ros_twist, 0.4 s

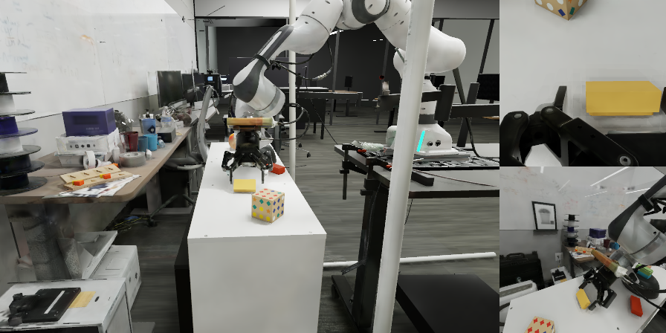R 631 286 26, 2 75 -66, 100 -5 -3, 89. Camera 641 1076 321, -2 -95 -30, -100 2 1

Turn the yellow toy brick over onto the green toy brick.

twist: {linear: {x: 0.000, y: 0.000, z: 0.002}, angular: {x: 0.01, y: 0.00, z: 0.01}}
gripper: {position: 0.088}
